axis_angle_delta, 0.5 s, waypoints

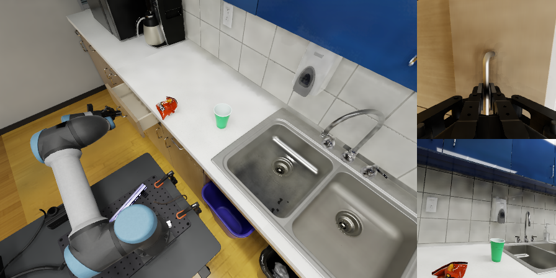R 200 798 69, 92 -1 -38, 38 0 92, 9. Camera 72 -271 1036, 37 45 -81, 77 -64 0

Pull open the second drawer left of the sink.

position: -15.3 -0.1 0.0; rotation: 0.14 0.55 0.82 0.6; gripper: 0.0
